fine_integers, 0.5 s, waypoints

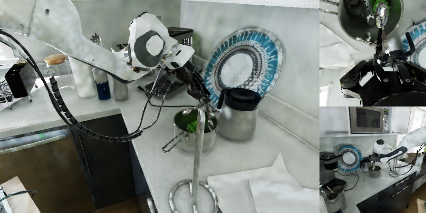R 703 -280 201, 43 -50 -75, 85 50 15, 36. Camera 143 -567 531, 63 58 -52, 67 -75 -2
70335,-28035,20140,12687,20886,-2778,3570

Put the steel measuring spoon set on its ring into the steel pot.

70627,-28355,18095,12587,20779,-2616,7
